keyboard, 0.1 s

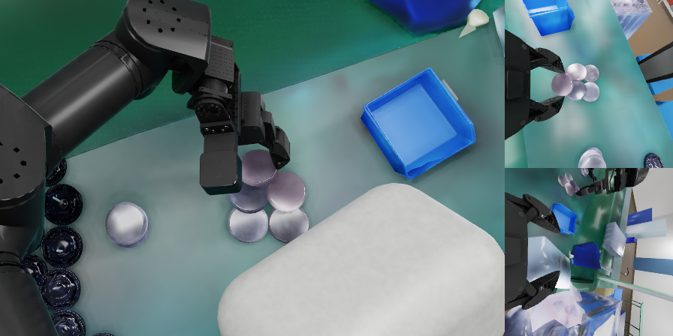R 443 875 269, -51 60 62, 77 -1 64, 92. L 6 1062 176, 22 92 -31, -98 22 -5, 57. Camera 1091, 0 99 16, 100 0 0

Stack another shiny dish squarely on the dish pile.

L> r5 x10
